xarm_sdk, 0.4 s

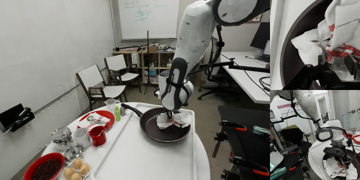R 457 -261 62, -7 -22 -97, -21 96 -20, 38. Camera 426 452 627, 30 -84 -45, -95 -30 -7
arm.set_servo_cartesian([456.6, -261.0, 62.4, -168.3, -6.8, -168.7])
arm.set_gripper_position(364)

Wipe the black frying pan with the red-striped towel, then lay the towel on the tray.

arm.set_servo_cartesian([458.1, -259.8, 55.3, -167.9, -5.5, -169.1])
arm.set_gripper_position(4)
